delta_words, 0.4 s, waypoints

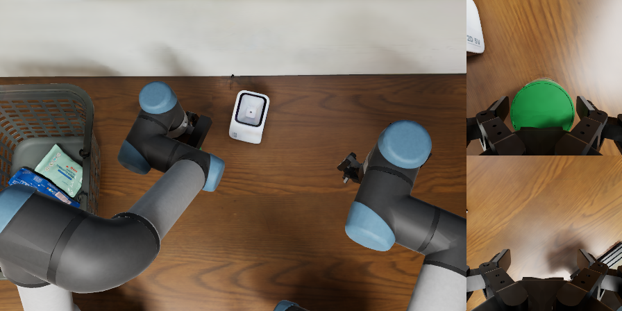R 267 1063 285, 2 100 0, 75 -2 -67, 85. L -114 1349 477, 17 98 -8, -40 0 -92, 85. Camera 1412, 0 95 32, 100 0 0

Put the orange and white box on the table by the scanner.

R right 0 L left 32 up 123 near 14 tipnear 1 tipleft 1 close 18
